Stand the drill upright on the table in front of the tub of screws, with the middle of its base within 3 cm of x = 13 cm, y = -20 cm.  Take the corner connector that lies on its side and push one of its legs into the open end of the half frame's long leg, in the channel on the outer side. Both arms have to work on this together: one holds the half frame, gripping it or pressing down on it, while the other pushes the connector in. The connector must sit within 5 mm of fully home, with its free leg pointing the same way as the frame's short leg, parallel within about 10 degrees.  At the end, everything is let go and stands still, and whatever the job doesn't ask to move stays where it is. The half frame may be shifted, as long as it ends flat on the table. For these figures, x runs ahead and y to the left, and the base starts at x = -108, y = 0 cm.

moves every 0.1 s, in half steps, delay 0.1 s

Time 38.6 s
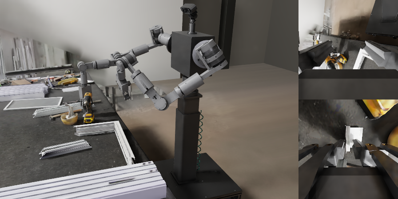C519 R383709750503600499434501425015e446615788 L461647678497570571545565438075e519631593 E500536

R500502500500500500491
R500500500500500500491
R500500500500500500491
R507492504
R514482509
R514484510
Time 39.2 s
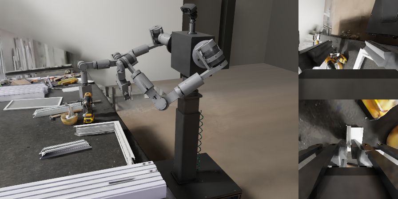C519 R384707750502600499434501424010e447617789 L461647678497570571545565438075e519631593 E500536

R517488507
R520488508
R522488509
R522488509
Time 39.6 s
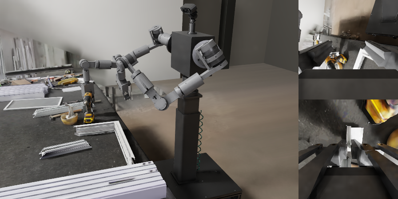C519 R388704752503600499435501424010e450622792 L461647678497570571545565438075e519631593 E500536

R522488509
R524488511
R515492507e514518502
R515494507e515518498
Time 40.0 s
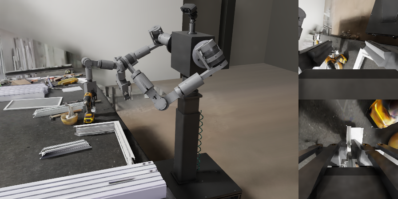C519 R392701754503600499434501425010e452627796 L461647678497570571545565438075e519631593 E500536

R519492508
R521492506
R519492506
R515494505
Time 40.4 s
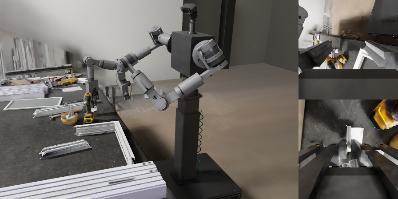C519 R396699756502600499434501425010e454630797 L461647678497570571545565438075e519631593 E500536

R513494504
R513494504
R513496506
R511496505
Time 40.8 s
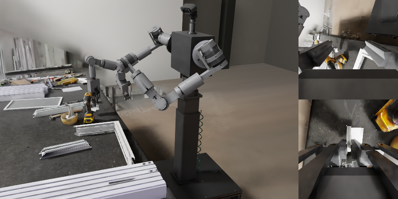C519 R399698757502600499434501425010e456632798 L461647678497570571545565438075e519631593 E500536

R510496503
R508496502
R506498502
R504498501
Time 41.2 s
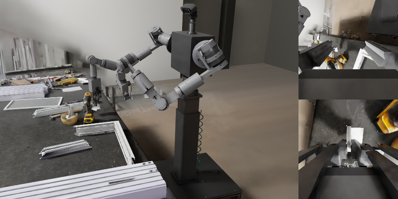C519 R401697757502600499434501425010e457633799 L461647678497570571545565438075e519631593 E500536

R506498502
R506498502
R506498502
R506498502
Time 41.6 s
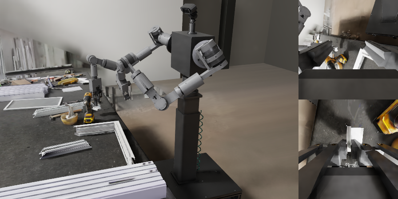C519 R402696758502600499434501425010e457634799 L461647678497570571545565438075e519631593 E500536

R506498502
R506496502
R506496502
R506498502
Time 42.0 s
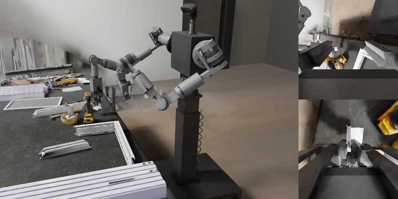C519 R403696758502600499434501425010e458635800 L461647678497570571545565438075e519631593 E500536

R506498502
R506498502
R506498502
hold
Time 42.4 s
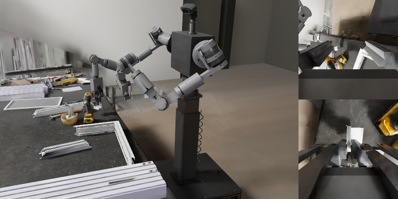C519 R405695758502600499434501425010e458635800 L461647678497570571545565438075e519631593 E500536

hold
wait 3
R501500496e504504501
R508498481495504503491e507508498
R518496464491508503491e516514495
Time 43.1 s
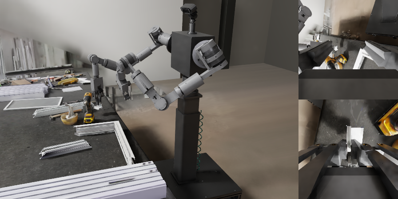C519 R405695757502600497433499426010e459636800 L461647678497570571545565438075e519631593 E500536

R527494446489512503491e520516489
R534490429484516504491e526520485
R544486417480518502491e533524483
R555482410479520500491e537526482
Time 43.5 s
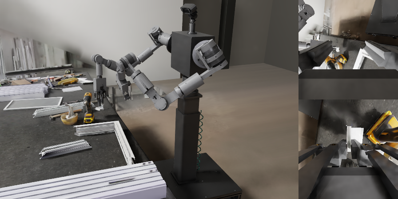C519 R413692742498599486424490436010e465641797 L461647678497570571545565438075e519631593 E500536

R565474405475522499491e541528481
R574466402472524496491e546530481
R583460402471524493491e550528480
R588452406469524491491e552528481
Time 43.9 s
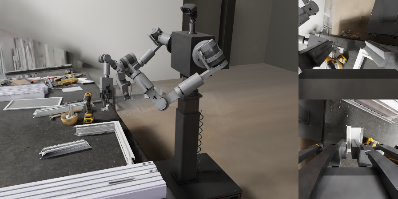C519 R428685721497594466413481455010e474646793 L461647678497570571545565438075e519631593 E500536

R592446413469524486491e552526481
R594442420469522484491e553524483
R593438428470522482491e551522482
R588436437472520481491e551518484
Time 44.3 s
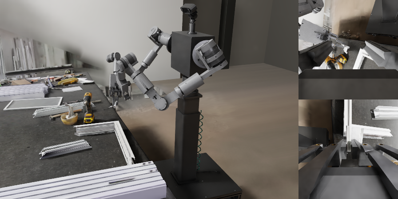C519 R446674705498585448405483475010e484651790 L461647678497570571545565438075e519631593 E500536

R583438448474518482491e546516485
R576440458476516482491e543514488
R564448470480512483491e537510488
R551456476485508487491e530506490
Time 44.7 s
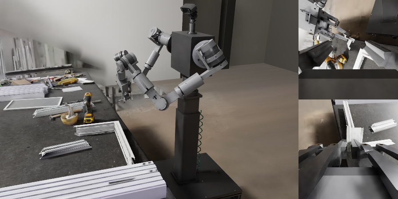C519 R463661695501574433401494491010e494654787 L461647678497570571545565438075e519631593 E500536

R538468485488506490491e521504492
R521480492494504494491e513504498
R507494498e503500499
hold
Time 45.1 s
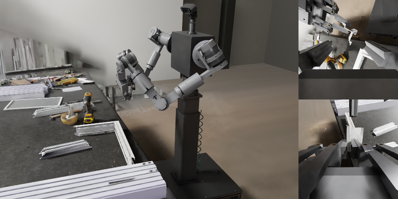C519 R470655692503569428400501496010e498655786 L461647678497570571545565438075e519631593 E500536

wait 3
L500508506500500500460
L501516511500500500460
L503518511500500500460
L501514511500500500480
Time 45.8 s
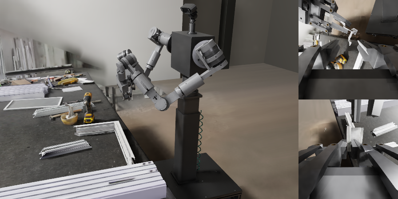C519 R470655692503569428400501496010e498655786 L461649679497570571545565439036e519632593 E500536

L501512511
L501512509
L500510506
L500508506
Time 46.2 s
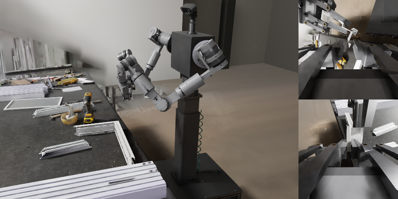C519 R470655692503569428400501496010e498655786 L462652681497570571545565439023e520633595 E500536

L500508506
L500508506
L500506506
L500506506
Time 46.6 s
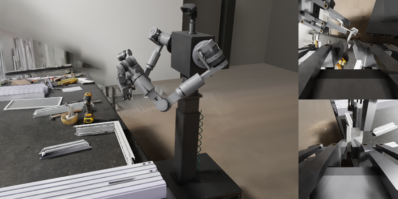C519 R470655692503569428400501496010e498655786 L462653683497570571545565439023e521634595 E500536

L500506506
L501506504
L501504504
L501504504
